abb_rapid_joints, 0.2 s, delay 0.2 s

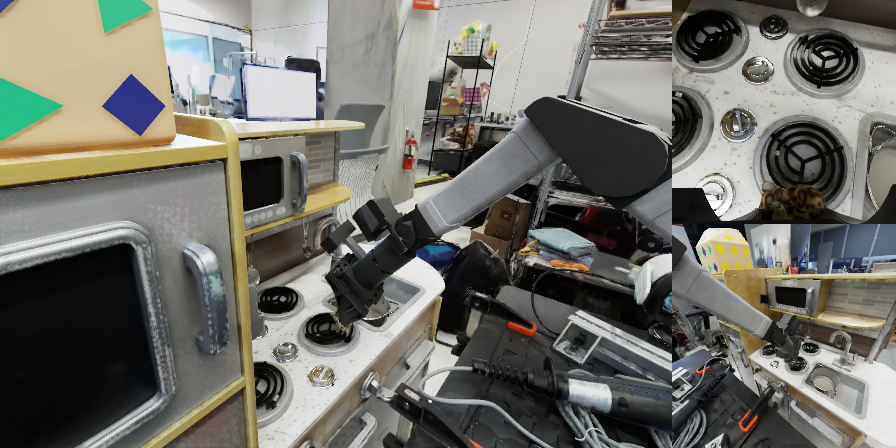R joints -7 146 98 -5 -14 -19, 561 -38 81, 61 17 -77, 29 -96 1, 47. Camera 245 401 481, 59 -72 -36, -76 -65 5
MoveAbsJ [-6.7,146.0,98.2,-4.9,-14.1,-19.1], vmax, fine, tool0;
g_MoveTo 46.6;

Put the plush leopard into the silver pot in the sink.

MoveAbsJ [-13.8,155.1,109.7,1.4,-4.8,-5.5], vmax, fine, tool0;
g_MoveTo 40.2;
